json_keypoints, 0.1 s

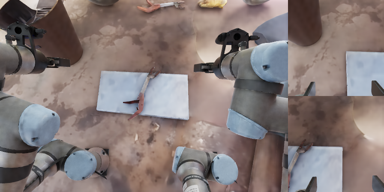R 367 -214 403, 46 -1 -89, -1 -100 0, 88. L 371 373 419, 48 2 -88, 2 -100 -1, 88. Camera 67 27 920, 34 2 -94, 2 -100 -1
{"right": {"points": [312.7, -212.9, 509.9, 367.7, -159.8, 402.9, 367.1, -267.4, 403.4]}, "left": {"points": [313.4, 371.6, 524.4, 371.6, 319.6, 418.6, 369.8, 427.2, 419.4]}}

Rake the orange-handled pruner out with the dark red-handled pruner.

{"right": {"points": [306.6, -195.8, 494.3, 364.5, -144.9, 387.7, 360.0, -252.4, 388.3]}}
